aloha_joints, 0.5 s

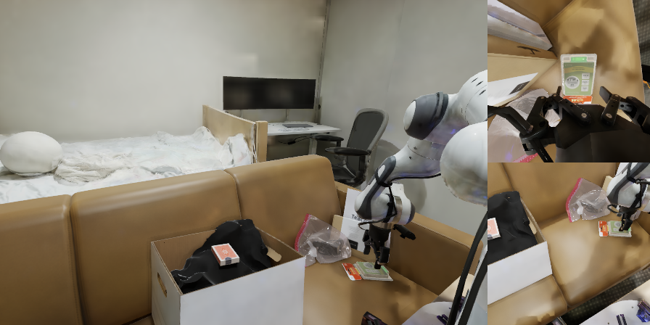R joints -55 73 7 -87 -7 155 -102, 420 -455 87, 1 8 -100, -83 55 4, 88. Camera -13 453 742, 81 -52 -28, -54 -84 2
[-0.960, 1.275, 0.121, -1.516, -0.117, 2.714, -1.781, 1.00]

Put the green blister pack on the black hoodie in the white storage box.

[-0.958, 1.293, 0.117, -1.482, -0.137, 2.689, -1.782, 1.00]
